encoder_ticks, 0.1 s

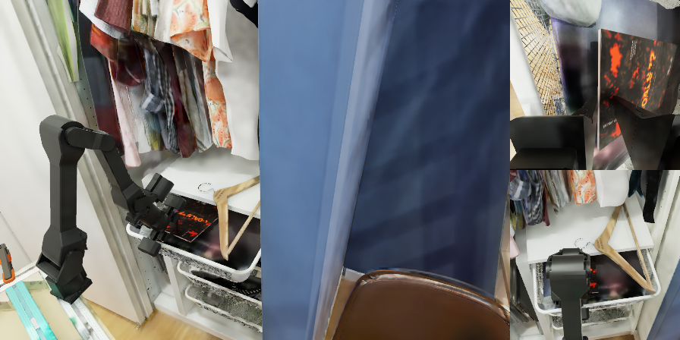R joints -8 111 28 20 -2 -94, 312 -41 -73, 45 -4 -89, 89 -6 46, 16. Camera -246 -594 674, 74 35 -57, 41 -91 -2
1955,3312,2369,2275,2028,981,16

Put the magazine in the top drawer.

1954,3327,2384,2254,2027,981,12
